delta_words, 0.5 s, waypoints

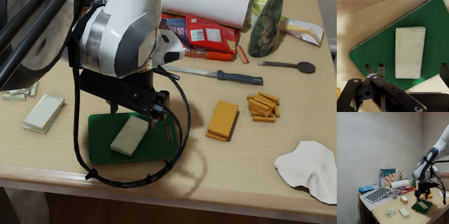R -23 678 568, 0 100 0, -92 0 40, 82. Camera 743, 6 75 66, 100 -8 0

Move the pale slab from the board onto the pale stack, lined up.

R left 3 down 45 near 5 cw 1 close 1
